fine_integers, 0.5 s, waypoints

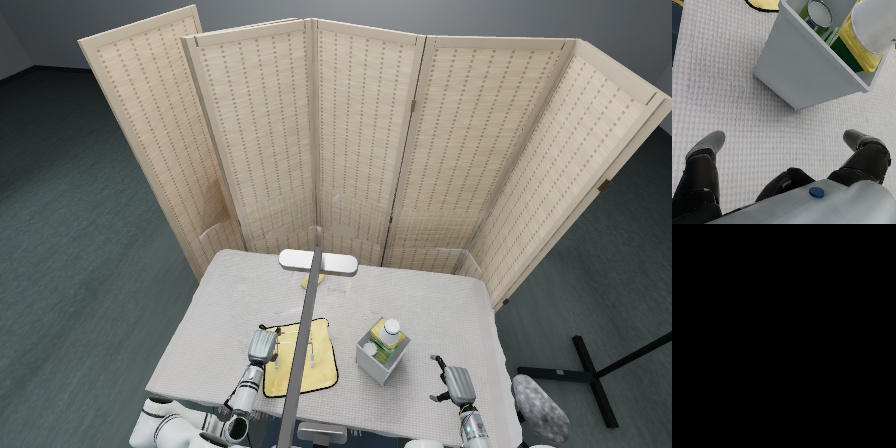R 302 -353 185, 38 49 -79, 91 -5 41, 105, tips 15 61 147, 12 161 152, -3 82 90, -22 83 86, -36 84 75. L 376 193 171, 39 -28 -88, 91 -5 41, 58, tips -4 83 134, 11 132 148, 17 78 86, 32 81 77, 49 80 70. Camera -59 -43 1279, 69 4 -72, 7 -100 1
30171,-35303,18532,-19987,-21157,-10024,10499,1539,6108,14726,1208,16119,15151,-299,8185,8958,-2178,8294,8589,-3633,8359,7542,37594,19310,17055,19825,17651,1450,5771,-409,8256,13399,1055,13237,14796,1691,7835,8556,3170,8108,7667,4920,8019,6964

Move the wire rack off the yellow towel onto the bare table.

30171,-35303,18532,-19987,-21157,-10024,10438,1539,6108,14726,1208,16120,15150,-299,8185,8958,-2178,8294,8589,-3633,8359,7541,39300,14689,15424,20741,17944,1137,5589,-409,8255,13399,1055,13238,14796,1691,7835,8556,3170,8108,7667,4920,8019,6964
